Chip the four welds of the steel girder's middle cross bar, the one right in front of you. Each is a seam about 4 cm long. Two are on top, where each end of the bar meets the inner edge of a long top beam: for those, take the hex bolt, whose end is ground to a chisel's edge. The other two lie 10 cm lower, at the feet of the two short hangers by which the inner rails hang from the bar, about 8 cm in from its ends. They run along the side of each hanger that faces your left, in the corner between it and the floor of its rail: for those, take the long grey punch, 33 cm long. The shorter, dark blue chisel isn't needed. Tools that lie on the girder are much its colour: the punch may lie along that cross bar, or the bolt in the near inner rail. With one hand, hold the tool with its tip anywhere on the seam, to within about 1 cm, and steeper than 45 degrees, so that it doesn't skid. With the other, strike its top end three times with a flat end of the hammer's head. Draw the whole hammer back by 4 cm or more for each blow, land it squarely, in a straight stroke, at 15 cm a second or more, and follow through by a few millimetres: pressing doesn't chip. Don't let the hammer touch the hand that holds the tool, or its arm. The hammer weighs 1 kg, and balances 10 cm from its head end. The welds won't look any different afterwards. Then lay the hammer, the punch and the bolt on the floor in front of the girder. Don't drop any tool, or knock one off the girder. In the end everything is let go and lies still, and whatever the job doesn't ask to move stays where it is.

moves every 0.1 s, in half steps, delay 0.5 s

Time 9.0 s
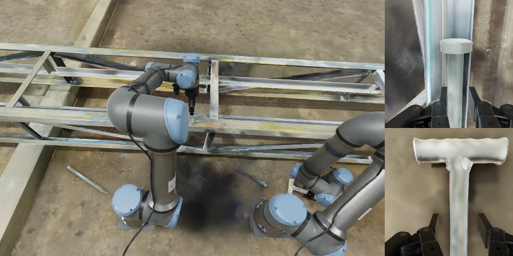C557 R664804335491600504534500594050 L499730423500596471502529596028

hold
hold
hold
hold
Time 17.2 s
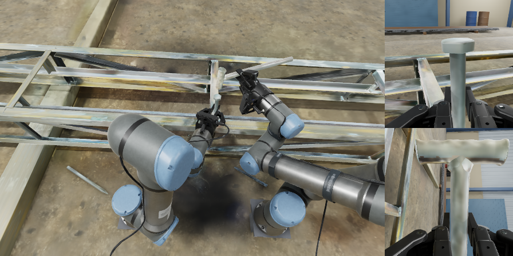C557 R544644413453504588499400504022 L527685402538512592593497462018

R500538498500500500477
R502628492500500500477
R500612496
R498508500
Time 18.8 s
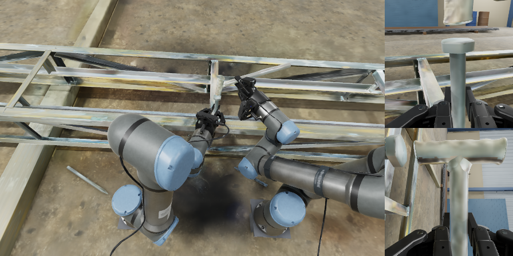C557 R544654412453505588499400505022 L527685401538512592593497462019

R500474508500500502490 L500480508
R507454544497504510490 L503466546
R512444573495506516490 L506458578498500500490
R517446617491508521490 L509464620496500502490
R516456633491506521490 L512472634494500502490
R517466649491502519490 L510480648492500504490
R515470649493500514490 L510482648492500504490
R513478652496498508490 L510484646492500504490
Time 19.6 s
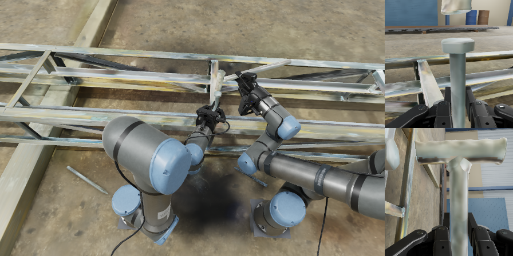C557 R545648417454504589503400506022 L528682406538513592593498462018

R509482652 L510486646494500502490
R509492654 L510490648
R507498654500498498490 L508494648498502500490
R507508654502498494490 L508502648500502500490
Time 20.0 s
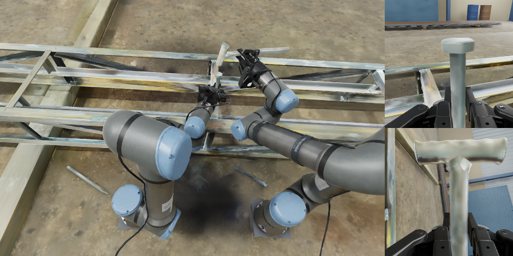C557 R548639442456503590515402510022 L530677431537518591593498462018

R507512654503498490490 L508506648504502498490
R505518654507498486490 L508512648506502498490
R505518652507498484490 L506514646508502496490
R504526640507498484490 L506516636510502495490
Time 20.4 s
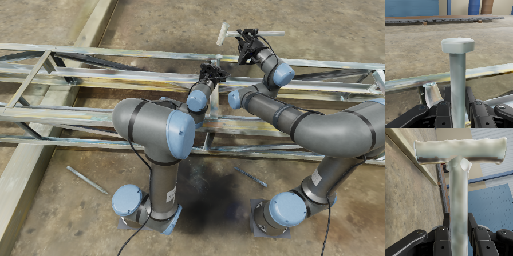C557 R549636470455502589518402511022 L532674458537521590593498462018

R505532628507498484490 L505518626510502495490
R503550592505498486490 L504522600508502498490
R504560562503498490490 L503526580506502498490
R502552528 L501526546
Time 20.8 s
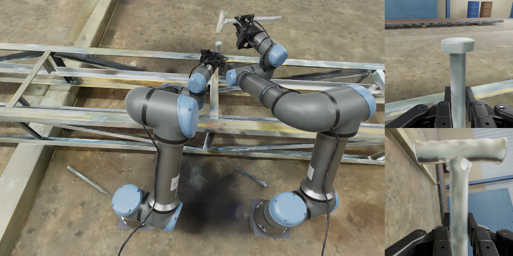C557 R550638499454502589511401508022 L533676485539519590592498461018

R503536512 L499522526
R500514500 L500512508
R500508500 L500504504
hold
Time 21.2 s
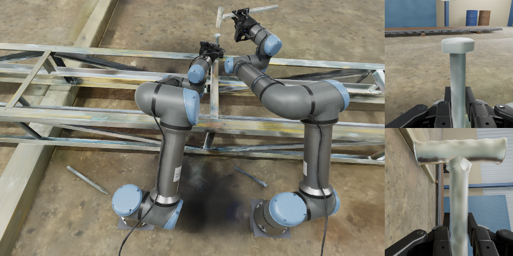C557 R551644520453503588501400504022 L534679507540513591592498460018

hold
L502508500
L502518500
L502524500
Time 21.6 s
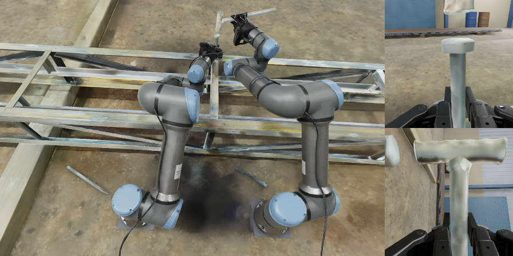C557 R551650522453503588500400504022 L534683512541512591591498459018

L502524500
L502514500
L500508500
hold
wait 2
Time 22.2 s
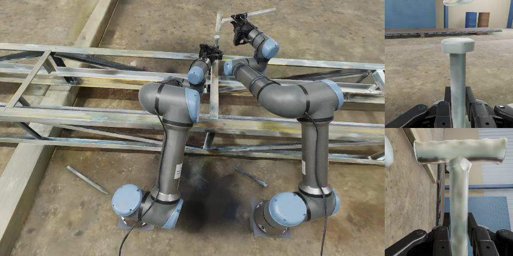C557 R551650522453503588500400504022 L534685512541511591591498459018

hold
L500506500
L500510500
L500510500
L500510500
L502508500
L502508500
L500508500
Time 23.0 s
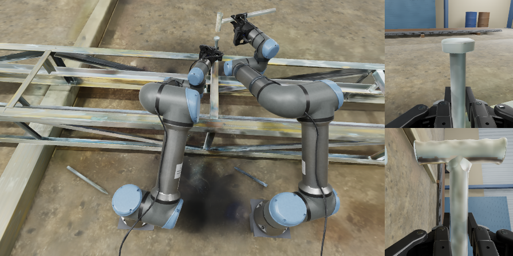C557 R551650522453503588500400504022 L534687512541511591591498459018

L500508500
L500508500
L500508500
R498472498 L500508500
R498442498 L500508500
R498430496 L500508500
R498436496 L500508500
R500562494 L500508502
R502670492 L500508502
